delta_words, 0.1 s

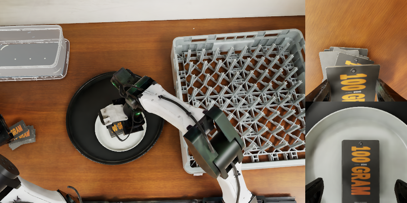R -120 835 257, -41 90 -16, -38 -2 92, 78. L -521 846 219, -6 100 7, -58 -9 81, 49. Camera 900, -2 93 37, 100 2 0

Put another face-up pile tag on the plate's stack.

R right 37 up 73 near 7 tipaway 3 cw 10 tipleft 5 L right 49 up 23 away 32 tipaway 1 cw 24 tipleft 3 close 2
